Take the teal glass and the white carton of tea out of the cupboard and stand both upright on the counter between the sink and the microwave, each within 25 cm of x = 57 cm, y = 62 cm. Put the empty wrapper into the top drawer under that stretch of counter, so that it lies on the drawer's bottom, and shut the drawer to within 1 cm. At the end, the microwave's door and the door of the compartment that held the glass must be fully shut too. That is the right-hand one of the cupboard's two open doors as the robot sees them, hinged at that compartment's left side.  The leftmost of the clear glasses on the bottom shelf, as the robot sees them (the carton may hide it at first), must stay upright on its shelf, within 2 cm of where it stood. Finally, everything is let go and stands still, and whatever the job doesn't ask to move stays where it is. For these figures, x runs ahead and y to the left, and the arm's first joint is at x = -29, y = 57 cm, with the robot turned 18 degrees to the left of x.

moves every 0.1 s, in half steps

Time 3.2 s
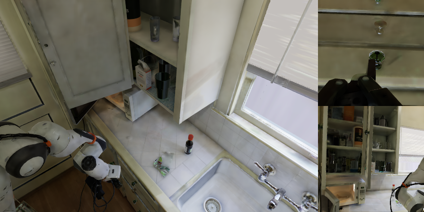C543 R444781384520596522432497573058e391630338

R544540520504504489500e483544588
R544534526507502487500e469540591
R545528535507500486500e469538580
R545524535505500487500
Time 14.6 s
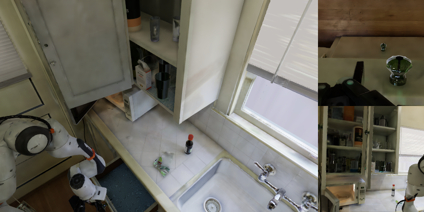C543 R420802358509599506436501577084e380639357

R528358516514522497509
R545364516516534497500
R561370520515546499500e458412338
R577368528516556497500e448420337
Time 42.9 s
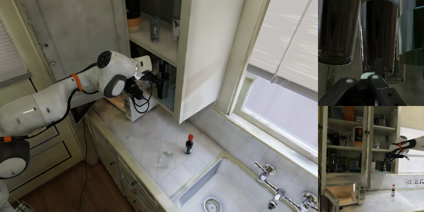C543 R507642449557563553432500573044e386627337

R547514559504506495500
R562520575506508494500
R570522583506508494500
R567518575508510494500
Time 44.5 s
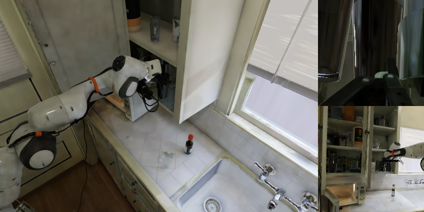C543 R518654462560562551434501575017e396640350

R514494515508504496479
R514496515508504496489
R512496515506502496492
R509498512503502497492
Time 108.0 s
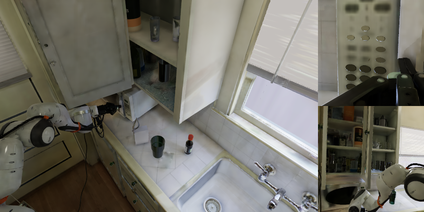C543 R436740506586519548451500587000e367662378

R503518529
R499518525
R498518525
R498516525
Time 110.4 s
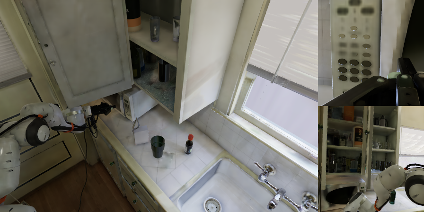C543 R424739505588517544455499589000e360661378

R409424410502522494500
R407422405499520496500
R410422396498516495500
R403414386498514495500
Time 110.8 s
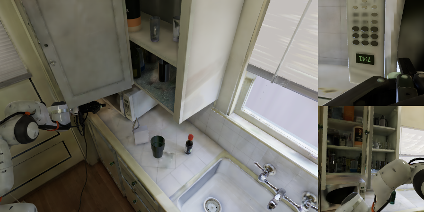C543 R411730498592514537462499593000e353654374

R422430404498508495500
R427436406
R437440409497500497500
R436440407
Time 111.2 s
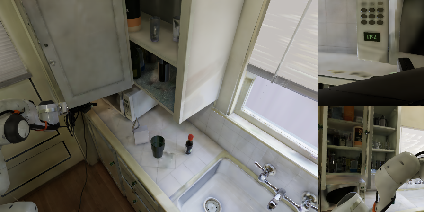C543 R399721491592513536464499593000e348646367

R447448415
R440446413499498497500
R436444411499494497500
R429438407499492497500
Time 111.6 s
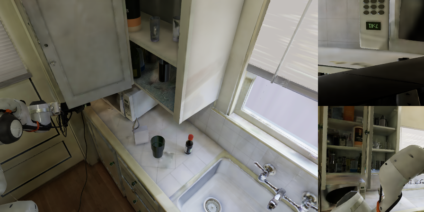C543 R390716485591514538462499592000e347640361

R442446413499494497500
R430430405499492496500
R419418394499490496500
R433386397499490496500
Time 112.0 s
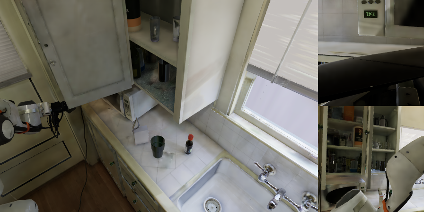C543 R381709480590514542458499591000e346634355

R453358400499490496500
R480384414499494496500
R516382419
R539384421
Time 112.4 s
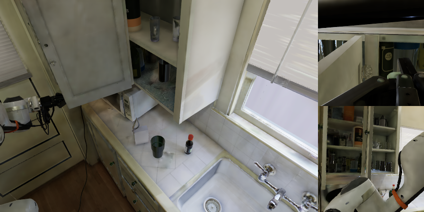C543 R376690473588513546454499589000e349626341

R552408408498504495500
R561432394
R561460384499504497500
R561480377
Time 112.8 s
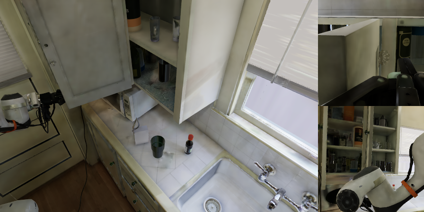C543 R383680466589513543456499590000e353621332

R557488376499502497500
R562488374499502496500
R566488375501502496500
R567486378502502494500
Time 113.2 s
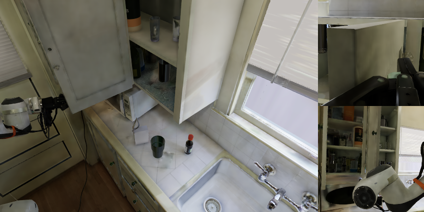C543 R393679453591514539460500592000e357618321

R568486382502500494500
R570488387505500493500
R573490392504500495500
R573492397504500495500
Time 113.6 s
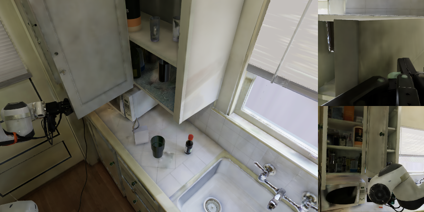C543 R404678441592513536463501593000e361616311

R576494402504500495500
R577494404504500495500
R578496407504500495500
R580496412504500495500
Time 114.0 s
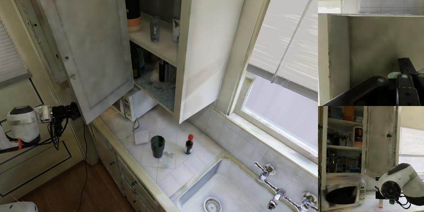C543 R415677433593513534466501594000e364616304

R581498416505500493500
R581498421505500493500
R581500427504502495500
R580500431504502495500
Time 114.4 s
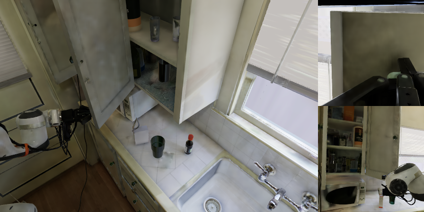C543 R431676425595512530469501595000e366617297

R580502437504502495500
R580502444504500495500
R580504448504500495500
R581504452506500496500e496504475
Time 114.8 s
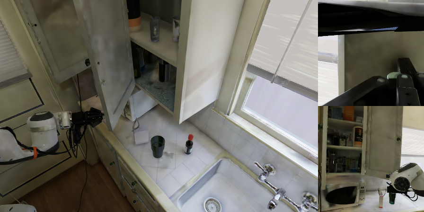C543 R445676419596510527473502596000e367617295

R580504461506502496500e496502488
R581502470506502496500
R583502481506502496500
R585502494
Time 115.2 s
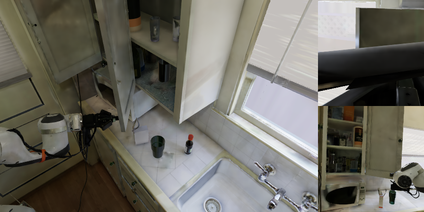C543 R459675415597510524476501597000e367617296

R587504501503502497500
R587504506503502497500
R589506513504502495500
R589506519504502495500
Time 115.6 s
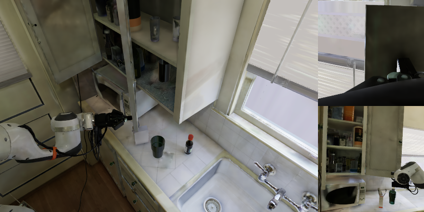C543 R474675414597509521479501598000e369617303

R586508522504502495500
R584508528504502495500
R584508532504502495500
R573508533
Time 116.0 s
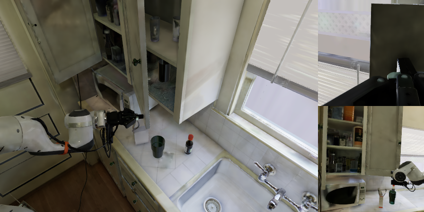C543 R488674417598508518482501598000e371618314

R576508538503502497500
R579508541
R566508536503500497500
R569510539505502498500
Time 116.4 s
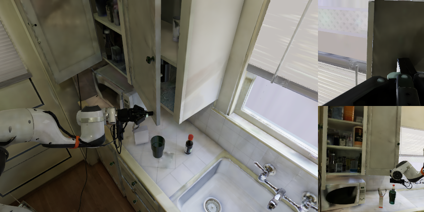C543 R499674422598506516484502599000e374620325

R567512539
R554514534504502499500
R548514532
R542514530
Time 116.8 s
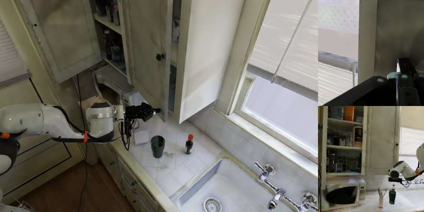C543 R508673427599505515485503599000e376624334

R529514521505500504500
R526514518505500504500
R520514516505500504500
R516514510
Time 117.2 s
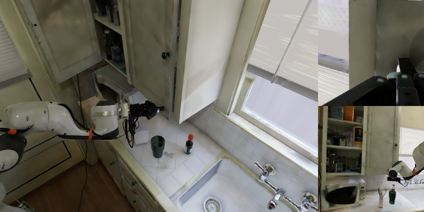C543 R512674430599505515485502599000e378626340

R514514509
R513514507
R509514503
R506514500
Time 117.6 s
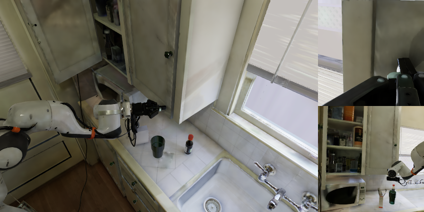C543 R515674432599505515485502599000e379628342

R506514500
R504514499
R506514500
R506514500
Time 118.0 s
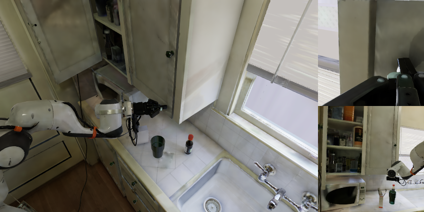C543 R516674433599505515485501599000e380629343

R506514500
R505512498
R505512498
R505512498
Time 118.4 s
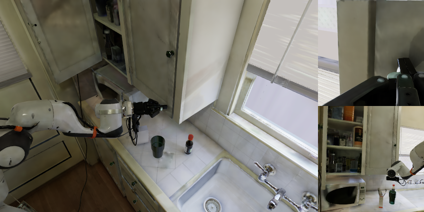C543 R516674433599505515485501599000e380629344

R505512498
R505512498
R505512498
R505512498
R505512498
R505512498
R505512498
R505512498
R505512498
R505512498
R476512491501500503540
R446512485501500503540
R423512483501500503540
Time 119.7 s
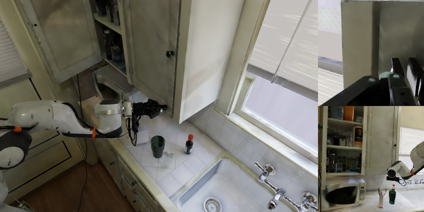C543 R515674433599506514486500599017e379628343

R419512488500498500540
R416510479500500500540
R421510465500500500540
R428508459499502502540
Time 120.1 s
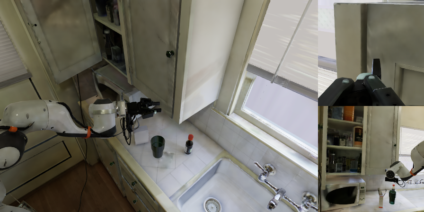C543 R507675434599506515485500599054e376626340

R432504459499500502539
R436504460500500500529
R441504464500500500520
R444506465498500499511
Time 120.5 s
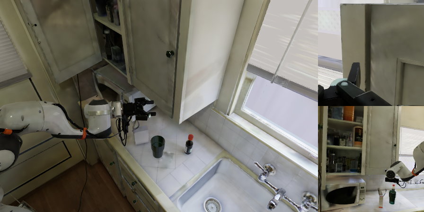C543 R503675433599507515485499599088e375624337

R448504468
R448504468
R449504469
R455504471
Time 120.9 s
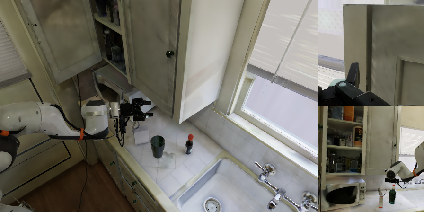C543 R500675432599507515485500599088e374623335

R461504473
R465502475
R468502476
R472504477
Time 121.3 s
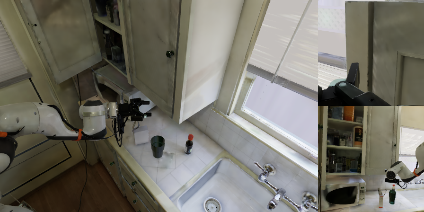C543 R497674431599506515485500599088e373622332

R478510479
R487512483
R495512490
R499508496
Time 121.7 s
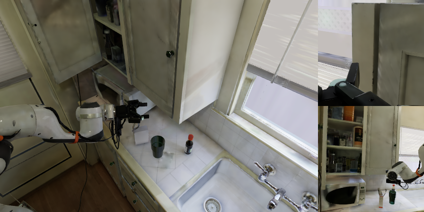C543 R495675428599506515485501599088e373621329

R503504503
R504502506
R504500506
R504500506
R504500506
R504500506
R504500506
R504500506
R504500506
R504500506
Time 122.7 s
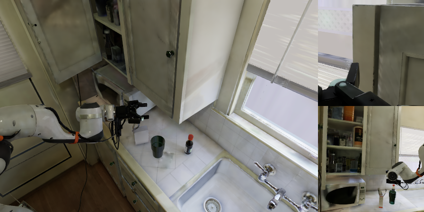C543 R495675428599506515485500599088e373621329

R505500504
R503500503
hold
hold
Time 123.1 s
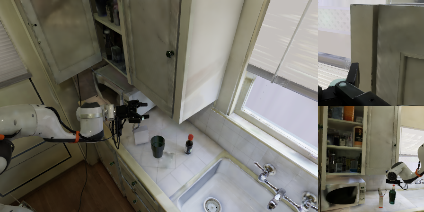C543 R495675429599506515485500599088e373621330

hold
hold
hold
hold
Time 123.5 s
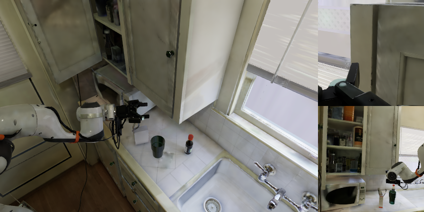C543 R495675429599506515485500599088e373621330

hold
hold
hold
hold
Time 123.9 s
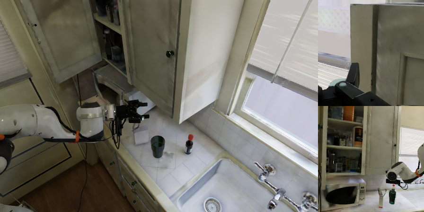C543 R495675429599506515485500599088e373621330

hold
hold
hold
hold
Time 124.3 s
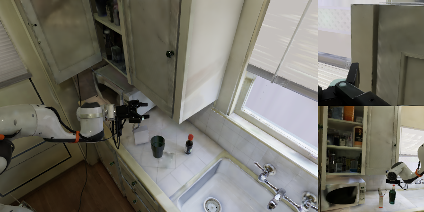C543 R495675429599506515485500599088e373621330

done
